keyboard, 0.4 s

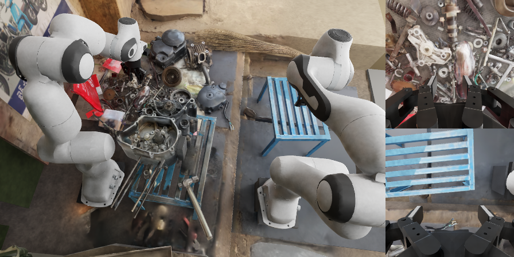R 439 901 571, -1 100 0, -10 0 -100, 85. L -265 1102 778, -6 98 -17, 90 -2 -44, 41. Camera 1219, 2 91 42, 100 -2 0

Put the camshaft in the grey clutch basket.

-
